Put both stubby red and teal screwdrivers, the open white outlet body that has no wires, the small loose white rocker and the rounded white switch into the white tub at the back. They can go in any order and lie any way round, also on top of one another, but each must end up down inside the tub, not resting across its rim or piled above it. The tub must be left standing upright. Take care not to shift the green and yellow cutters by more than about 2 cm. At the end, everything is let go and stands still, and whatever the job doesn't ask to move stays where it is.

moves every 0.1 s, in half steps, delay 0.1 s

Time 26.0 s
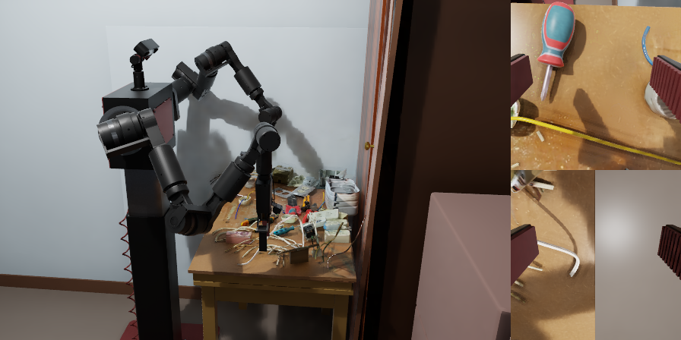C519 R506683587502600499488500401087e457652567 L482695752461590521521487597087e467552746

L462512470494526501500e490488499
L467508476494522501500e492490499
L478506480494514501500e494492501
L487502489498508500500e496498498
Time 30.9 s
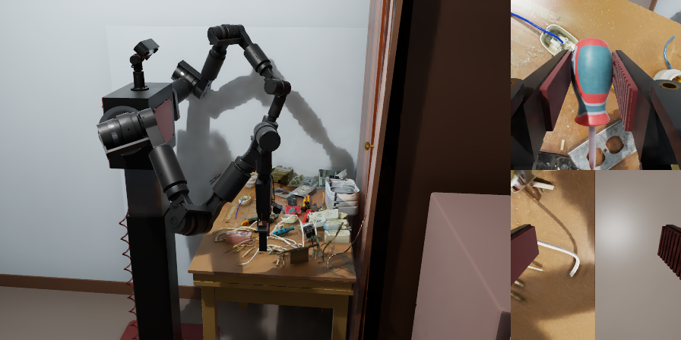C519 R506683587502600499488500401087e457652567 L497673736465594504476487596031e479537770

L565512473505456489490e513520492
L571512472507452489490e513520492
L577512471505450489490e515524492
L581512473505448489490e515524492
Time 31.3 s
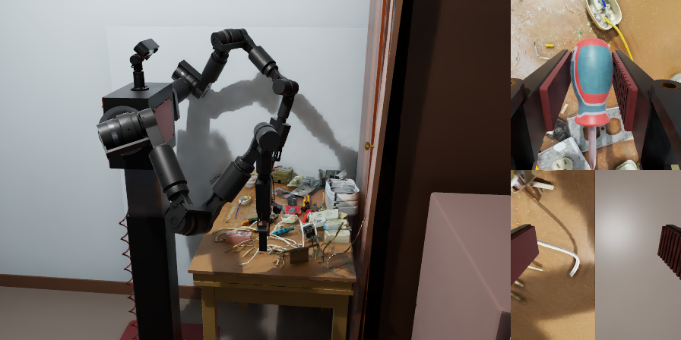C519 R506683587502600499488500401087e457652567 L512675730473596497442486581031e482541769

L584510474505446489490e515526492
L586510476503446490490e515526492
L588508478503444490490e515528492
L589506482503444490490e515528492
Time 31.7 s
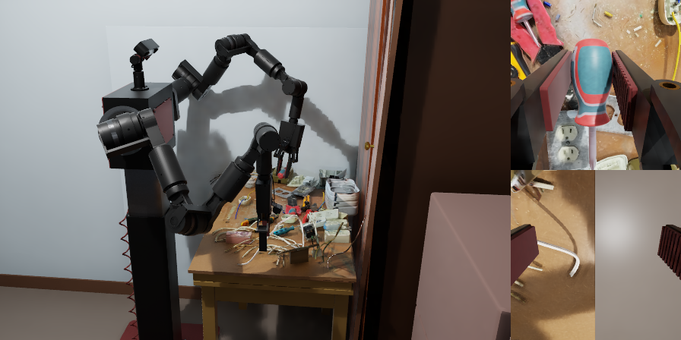C519 R506683587502600499488500401087e457652567 L530677724483598490413489548031e485546767

L589504482501446490490e513528492
L589502484499446490490e513530492
L587500486497446490490e513530492
L583500487497448492490e513530494
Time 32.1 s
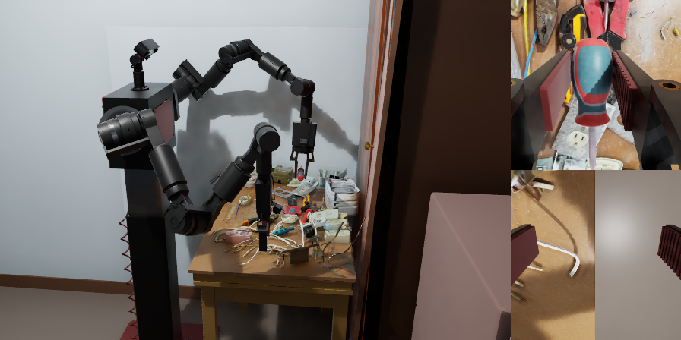C519 R506683587502600499488500401087e457652567 L551677720497599485400497502031e488553765

L581498487495450492490e513530494
L577498489495452492490e511528495
L571494490495454492490e509526495
L567494490493458493490e509524495
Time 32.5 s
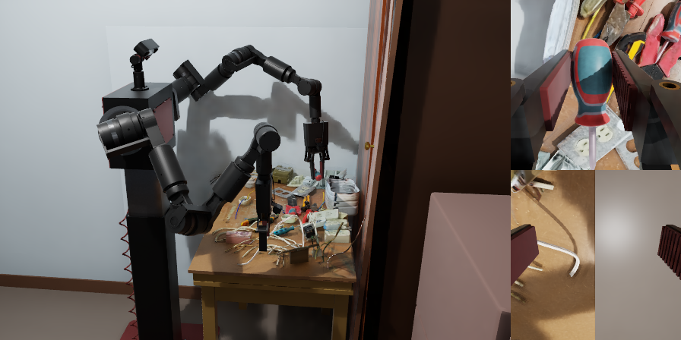C519 R506683587502600499488500401087e457652567 L567676717508598482407501464031e491559764

L561494491493462493490e508524495
L556494494493464495490e508524495
L549492492493468495490e508524497
L544494493494472497490e508520497
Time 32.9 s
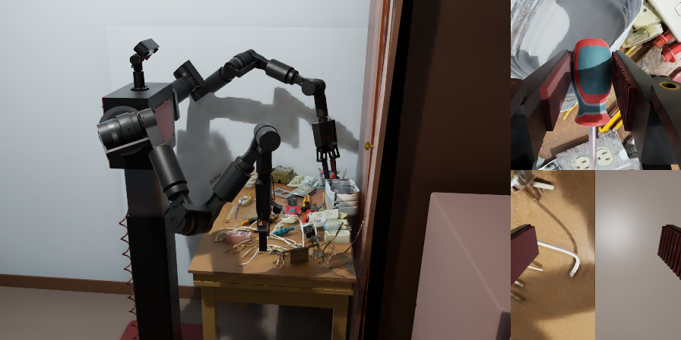C519 R506683587502600499488500401087e457652567 L578674716516597481419502441031e492563763

L538494494494476497490e506518499
L532496494494480497490e504512498
L524496495496484496490e502510498
L518498498498488498490e502508498
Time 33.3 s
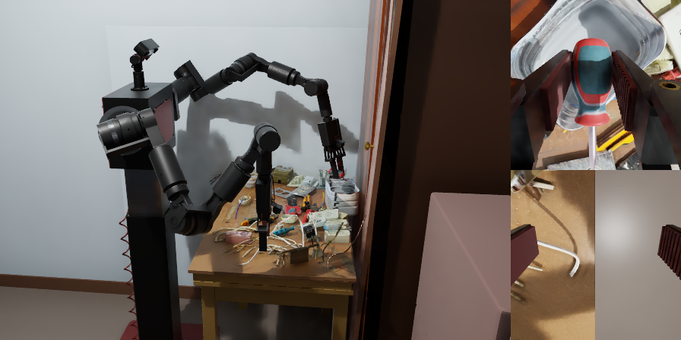C519 R506683587502600499488500401087e457652567 L585673714522595480431501428031e493566763

L510498499498494500490e502506500
Le500502500
hold
hold
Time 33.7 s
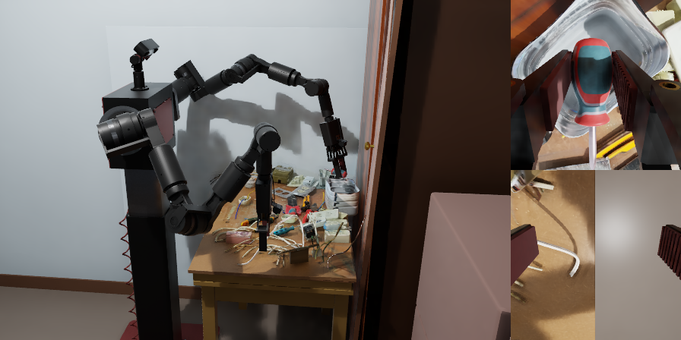C519 R506683587502600499488500401087e457652567 L588672714524595479434500425031e494568763

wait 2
L506510501
L512518501
L512522501
L512522501498500498490
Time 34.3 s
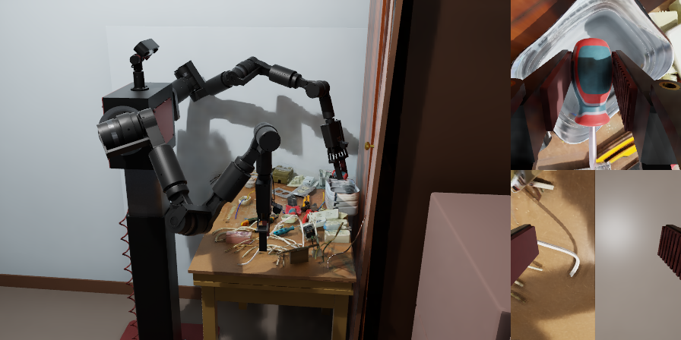C519 R506683587502600499488500401087e457652567 L589675713524595479434500425031e495570763

L512522501e511516507
L514522500
L512524501
L510524503
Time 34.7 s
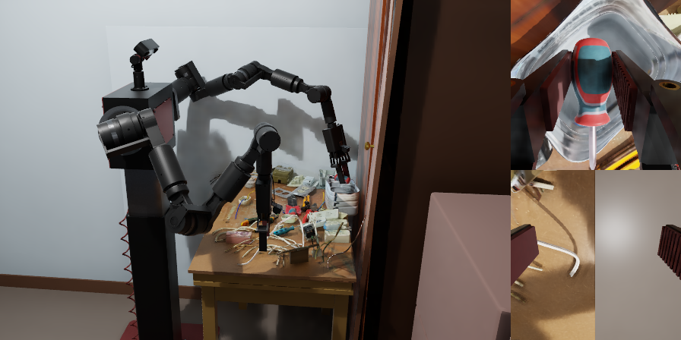C519 R506683587502600499488500401087e457652567 L591679713525595478434500425031e497575764

L508524501
L508526501
L504526502
L502526502e504510504
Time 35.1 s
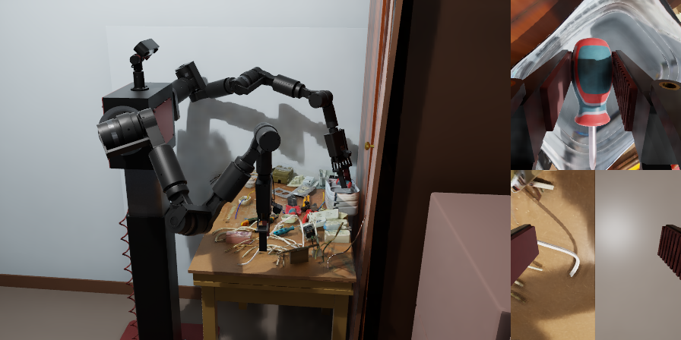C519 R506683587502600499488500401087e457652567 L593684713524595479434500425031e499581765

L502526500
L500526498
L500526500e500508498
L500524500
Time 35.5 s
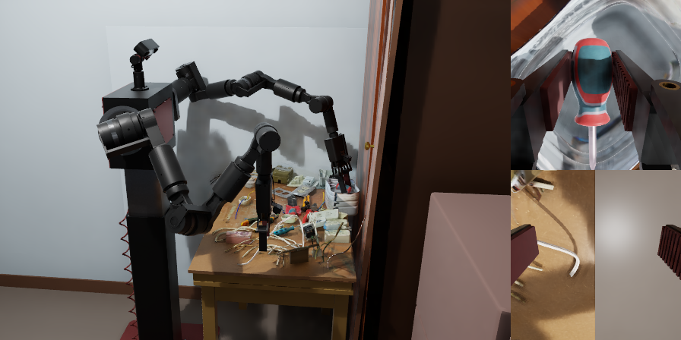C519 R506683587502600499488500401087e457652567 L593689713524595479434500425031e500584766

L500526500e500510498
L500526500
L500526502e500510498
L500526500
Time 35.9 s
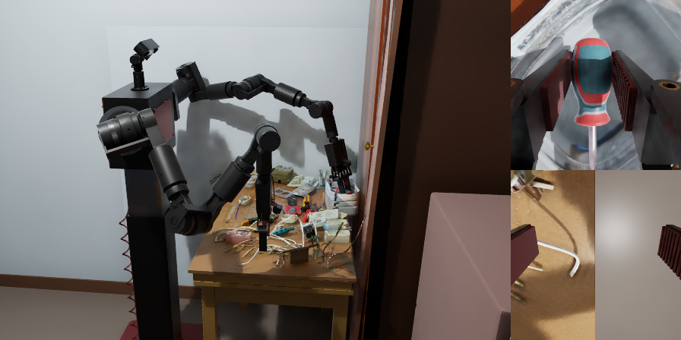C519 R506683587502600499488500401087e457652567 L594695714524595479434500425031e501589767

L500526500e498512498
L498526500e498512498
L498526500e498512498
L500526500
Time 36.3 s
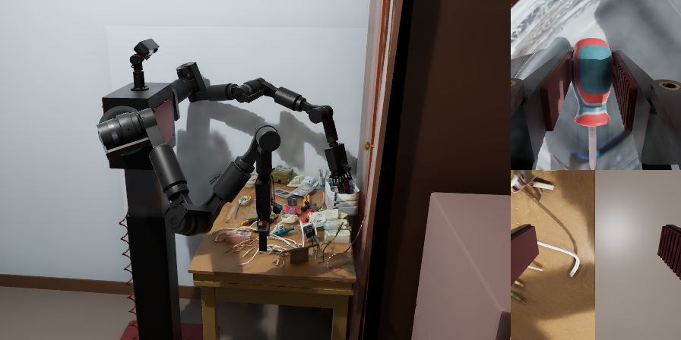C519 R506683587502600499488500401087e457652567 L594699714524595479434500425031e501592767

L500524500
L498524500e498512498
L498514500498500500514e498502496
L500504500498500500508e497494494
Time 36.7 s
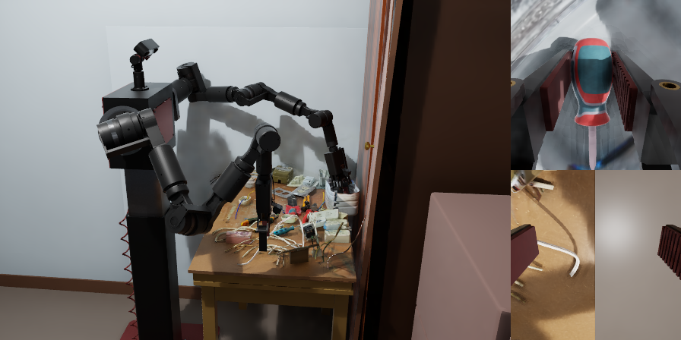C519 R506683587502600499488500401087e457652567 L594704714524595478434500425031e502596768

L500500502500498500507
hold
hold
hold
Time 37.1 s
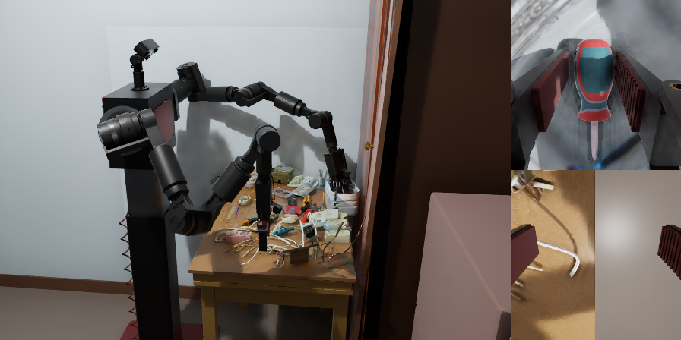C519 R506683587502600499488500401087e457652567 L594705714524594478435499424037e501594767

hold
L500470500
L500440500
L502410498
L502394498
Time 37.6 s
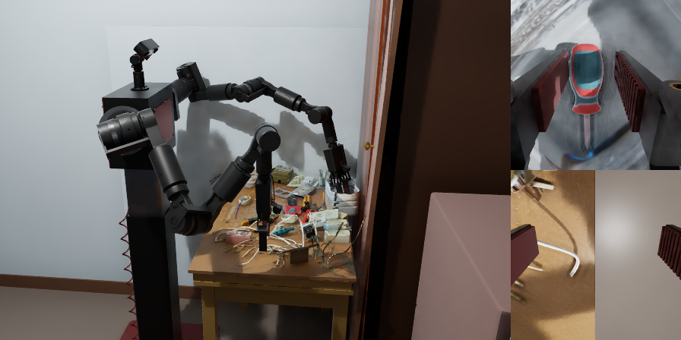C519 R506683587502600499488500401087e457652567 L593697713524595478434499425037e501589767

L491392495502506500500
L477396489504514500500
L460406482506522499511
L447414478508526501511
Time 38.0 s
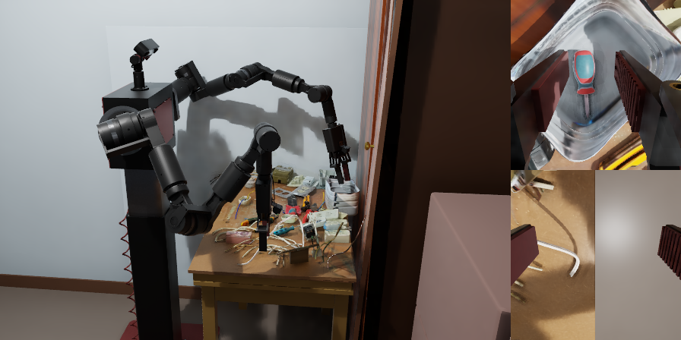C519 R506683587502600499488500401087e457652567 L589676712522595479429501430039e498574766

L456434481506520501511
L468452485504514500505
L483476492502508500500
L496492496
